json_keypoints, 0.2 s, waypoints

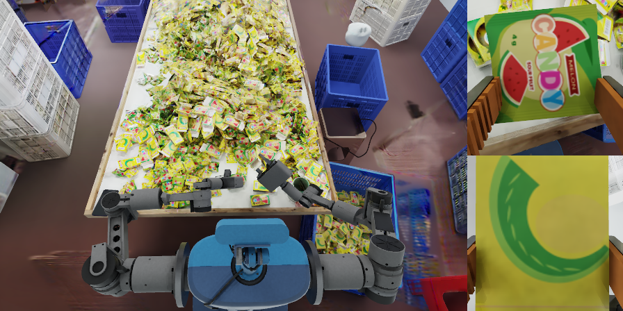R 491 -71 235, 54 74 39, -21 57 -79, 55. L 412 28 179, 44 -40 -81, -15 -91 38, 48. Camera -123 40 1238, 54 -1 -84, -1 -100 0
{"right": {"points": [425.9, -160.5, 188.4, 498.9, -92.9, 265.2, 483.1, -49.8, 205.5]}, "left": {"points": [359.6, 76.6, 275.9, 407.0, -2.6, 192.1, 416.9, 59.4, 166.5]}}

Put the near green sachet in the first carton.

{"right": {"points": [424.1, -158.3, 189.8, 496.2, -90.0, 266.2, 481.2, -48.4, 209.0]}, "left": {"points": [363.0, 91.3, 328.8, 408.2, -1.7, 259.8, 421.2, 52.0, 226.2]}}
